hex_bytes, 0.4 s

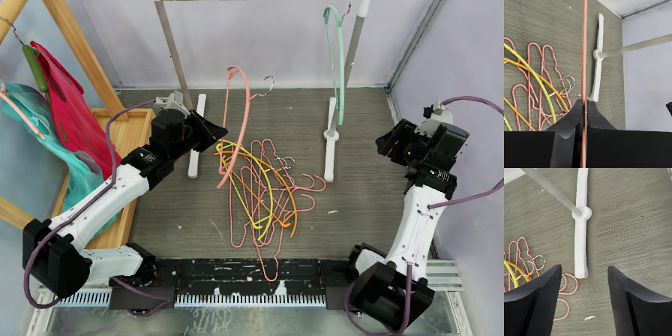R 356 683 461, -2 46 89, 93 34 -16, 49. L -93 672 501, 48 37 80, 64 -77 -3, 4. Camera 941, -1 87 49, 100 1 0

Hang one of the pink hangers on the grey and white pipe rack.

8008008008008008006C8A4D8C478F5DA85850FFFF
